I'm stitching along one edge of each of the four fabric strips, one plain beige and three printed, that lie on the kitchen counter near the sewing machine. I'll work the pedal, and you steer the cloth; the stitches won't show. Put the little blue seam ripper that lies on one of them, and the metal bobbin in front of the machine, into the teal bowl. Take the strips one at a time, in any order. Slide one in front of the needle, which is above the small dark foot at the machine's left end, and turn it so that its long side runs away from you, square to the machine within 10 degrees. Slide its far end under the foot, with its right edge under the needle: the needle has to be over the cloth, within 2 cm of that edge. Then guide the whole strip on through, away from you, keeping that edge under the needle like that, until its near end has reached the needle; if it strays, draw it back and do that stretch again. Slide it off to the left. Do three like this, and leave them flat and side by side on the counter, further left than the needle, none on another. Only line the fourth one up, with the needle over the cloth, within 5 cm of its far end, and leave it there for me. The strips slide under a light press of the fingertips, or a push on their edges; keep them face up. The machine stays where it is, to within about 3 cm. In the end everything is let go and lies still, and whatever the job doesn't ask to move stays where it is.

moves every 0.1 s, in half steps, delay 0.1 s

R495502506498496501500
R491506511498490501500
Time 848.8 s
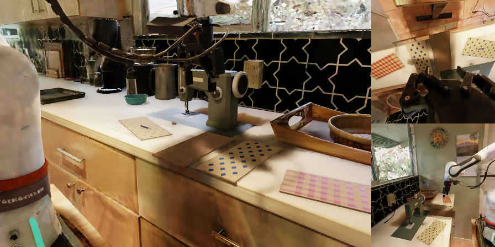C517 R511531424508599513439495579089e408434354

R479512525496478501492
R469518535492466502492
R459522544490456503487
R455526550489452505493
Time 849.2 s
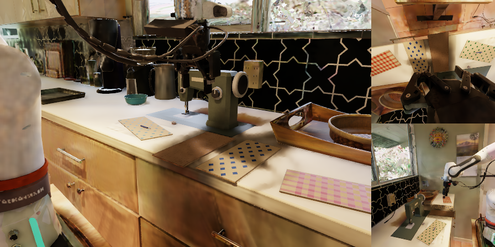C517 R508532427506599512431496573080e409434355

R451526551487448506488
R451526551487446506493
R453524552487446506488
R455522551487444504493
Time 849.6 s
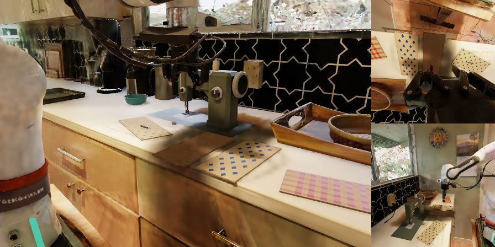C517 R500537436502600508416497554065e413433357

R458520553489444504488
R458520555488444502493
R458520555490444501489
R460520554494444500494
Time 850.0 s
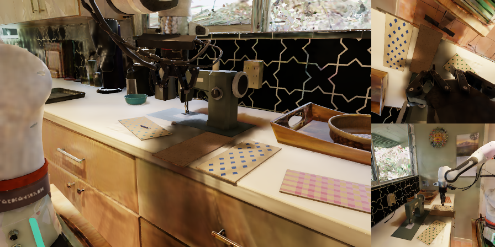C517 R492541444499600504404498529052e416433360

R463520555495444497488
R463520557497444497494
R464520561499444496489
R465522563499444496495
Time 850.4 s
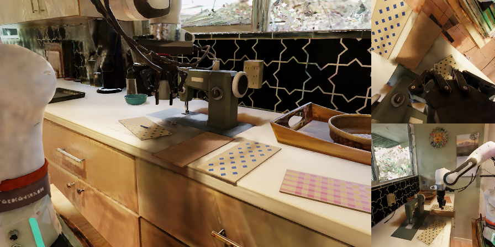C517 R484545452498600501400498502039e419432364

R466524565499444496491
R466524567499442496500
R466526567499442496500
R467526569501444496500
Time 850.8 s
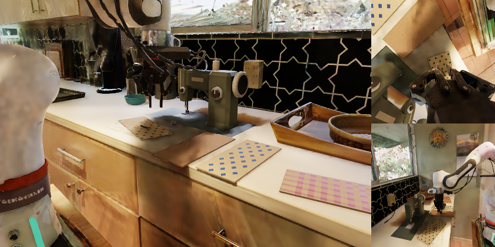C517 R477549460499600500403499475030e422432368

R467526569501444498500
R465524569501444498500
R465524569501444498500
R466522567501446498500
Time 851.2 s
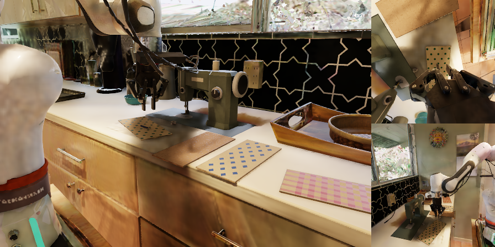C517 R470553469500600500414499449030e424432374

R477516553499460498500
R486522542500470500500
R494526535502476499500
R499528530502480499500
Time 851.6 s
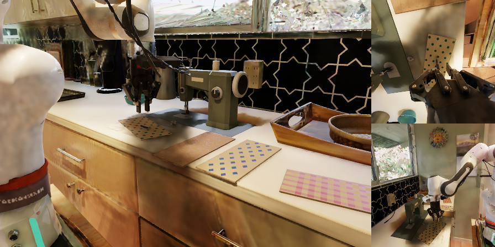C517 R465557475500600499425499434030e426433380

R498526528502482499500
R497518524502486499500
R500514521502490499500
R501512518502494499500
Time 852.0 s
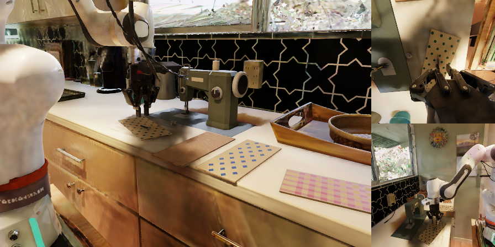C517 R464561477500600499430499429030e427433384

R505514515
R505514515
R505516515
R504512513
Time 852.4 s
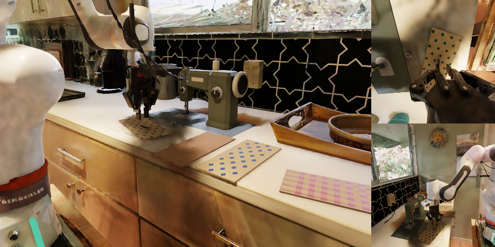C517 R464564477500600499430499428030e428434385

R504506513
R504500511
R504498511504496499500
R504496511504496499500
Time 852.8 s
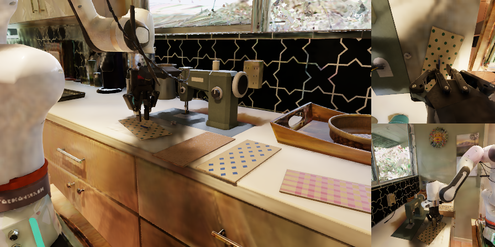C517 R464565477500600498430499428030e428434387

R504496511
R500498508
R500498506
R499498504
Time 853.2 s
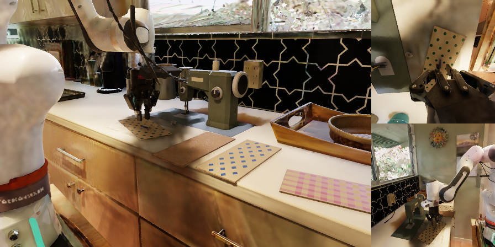C517 R464565478500600500431500427030e428434387

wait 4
R500508500
R500514500
R500516500
R500520500
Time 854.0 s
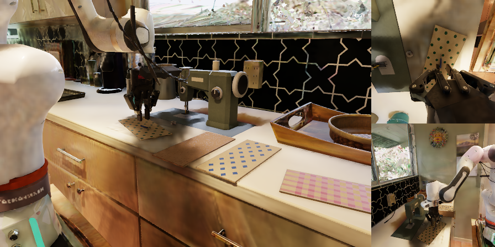C517 R464565479500600500432500427030e428434387

R500520500
R499520498
R499520498
R499520496
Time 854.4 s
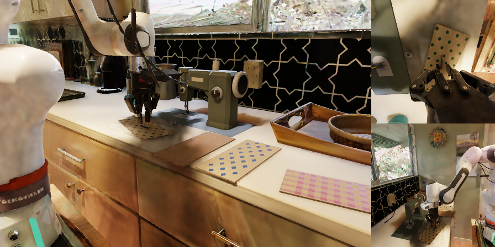C517 R464568479500600500432500427030e429435389

R499518496
R499520496
R498520494
R498520494
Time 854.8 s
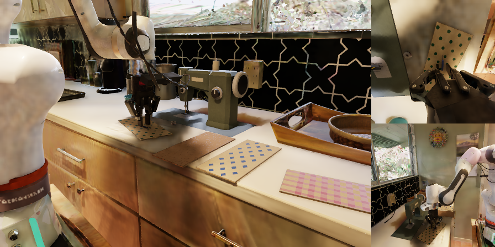C517 R464571480500600500432500427030e430435391

R498520494
R498522492
R498522492
R500500500
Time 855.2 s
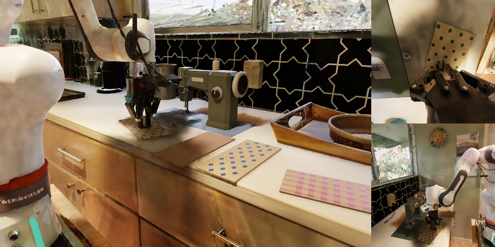C517 R464572480500600500432500427030e430436392

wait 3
R500498500
hold
R500498500500500500470
R499498498500500500470
R499498498500500500473
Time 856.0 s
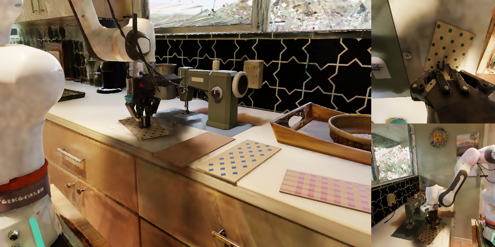C517 R464572480500600500432500427023e430436392

R499498498500500500483
R499498498500500500492
R499498498500500500495
R499498498500500500495
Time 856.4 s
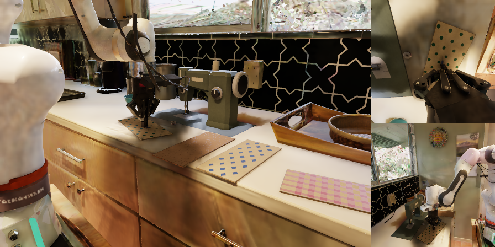C517 R464572480500600500432500427006e430435392

R499498498500500500495
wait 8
R499484498
R499468498
R493438512500504500495
R487410525501508502495
R477412549502514501495
R470426566504522501495
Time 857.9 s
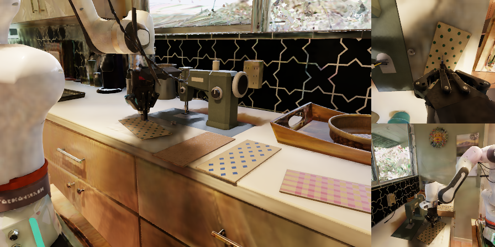C517 R464564483501600502431502427006e429435389

R463446576504526501495
R470472557502520501495
R469484564501522504495
R470492574501524504495
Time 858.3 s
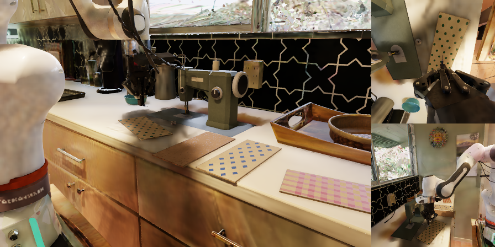C517 R460554492502600506426505433006e427434388

R467494590502526506495
R473500575499520504495
R474506579499522504495
R474510585501524504495
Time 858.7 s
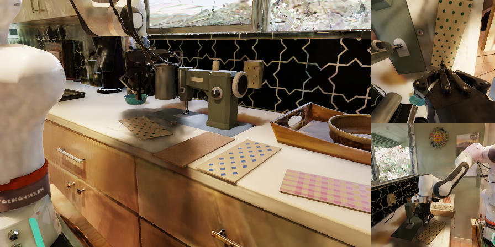C517 R456551502501600509420507440006e428435392

R471510597501526504495
R479512580501522504495
R478514584501522504495
R480516590501524504495
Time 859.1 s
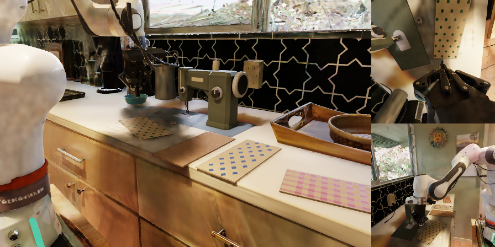C517 R452551513501599512415507448006e429438399

R477514601503526503495
R480516584501520502495
R480518586502520501495
R480518590502522501495
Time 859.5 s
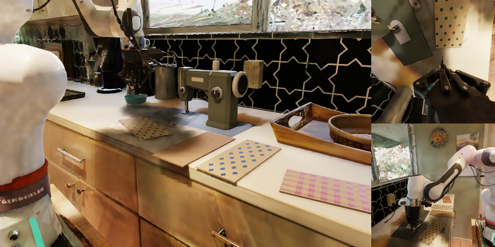C517 R449550524500599514410507456006e430441406

R479516601504526501495
R484516582504520501495
R483518587504520501495
R485520593504522501495
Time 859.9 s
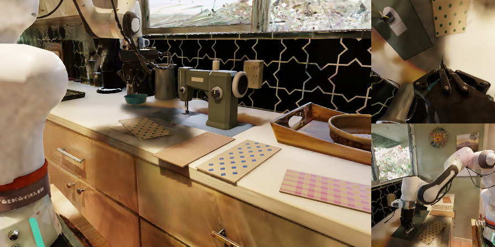C517 R446550535499598518406506465006e430445413

R480518606506524500495
R485520586504520499495
R483522589506520498495
R485522595506522498495
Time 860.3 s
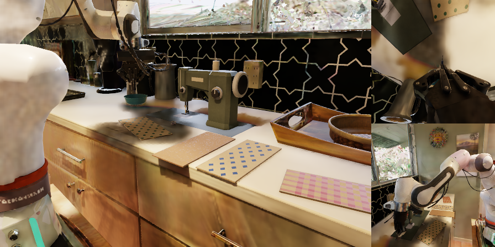C517 R442550546499598521404504474006e430449419

R484520605506524498495
R491522586505520496495
R490524589503520497495
R488524591504522499495
